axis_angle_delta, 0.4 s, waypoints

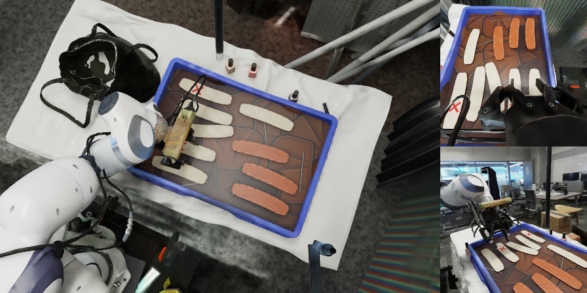R 423 -164 139, -1 -56 -83, -100 2 -1, 62. Camera 229 -324 1272, 21 7 -97, 33 -95 0

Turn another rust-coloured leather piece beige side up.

position: 8.5 -11.8 -3.3; rotation: 0.59 0.04 0.80 6.9
